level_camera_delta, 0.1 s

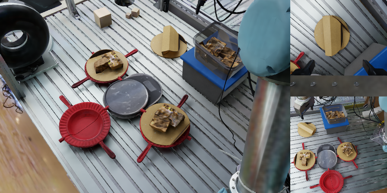R 144 529 768, 0 100 0, 99 0 -11, 99. Camera 729, 2 81 59, 100 -2 0

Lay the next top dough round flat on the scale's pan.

R539594521500500500501
